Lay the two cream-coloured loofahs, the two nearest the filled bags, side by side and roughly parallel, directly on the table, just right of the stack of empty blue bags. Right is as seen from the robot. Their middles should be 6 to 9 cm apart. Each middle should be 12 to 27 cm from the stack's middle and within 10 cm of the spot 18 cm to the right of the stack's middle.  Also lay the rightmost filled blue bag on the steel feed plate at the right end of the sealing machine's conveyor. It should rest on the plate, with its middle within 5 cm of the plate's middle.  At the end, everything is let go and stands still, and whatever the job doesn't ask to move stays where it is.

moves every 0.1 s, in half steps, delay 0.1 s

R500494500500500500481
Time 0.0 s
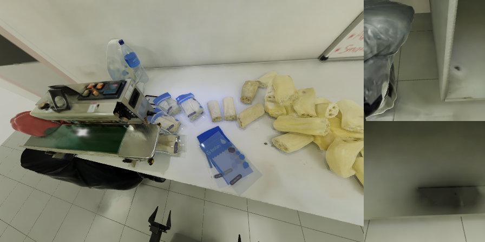C559 R552710177520539590597501478089e512696024 L430708204518537591598503479089e403696047 E500522

R502492502500500500481
R501470504500500500489
R499452504
R498422509e523508514
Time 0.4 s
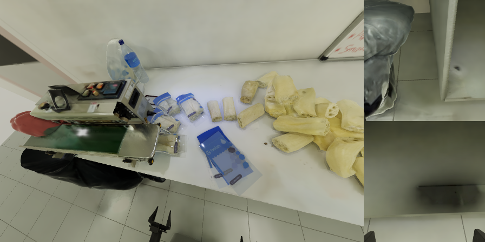C559 R551707177520540589598501478068e513696024 L430708204518537591598503479089e403696047 E500522

R498402511502498498500e529512523
R498382513
R498374513502498498500
R497374513
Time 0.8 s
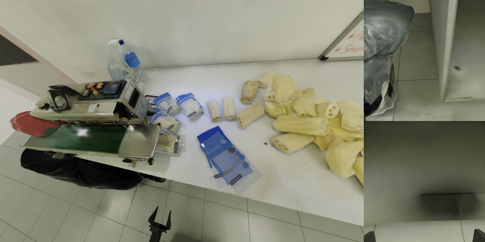C559 R550689177519542589598500479068e516698028 L430708204518537591598503479089e403696047 E500522

R499372515
R500376512500500498500e718496556
R502418512502500500500e724484528
R502410508e792462540
